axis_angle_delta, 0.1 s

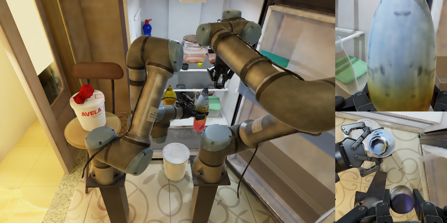R 258 -288 412, -4 0 -100, 19 -98 0, 33. L 317 -246 219, 46 -85 -27, -88 -48 0, 68. Camera -567 -10 878, 80 -3 -60, -3 -100 2

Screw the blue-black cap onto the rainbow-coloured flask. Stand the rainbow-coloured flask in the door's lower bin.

right position: -1.3 0.5 -0.4; rotation: -0.01 -0.25 0.97 2.2; gripper: 0.0
left position: -1.0 -0.3 -0.1; rotation: -0.02 0.00 -1.00 3.1; gripper: 2.8
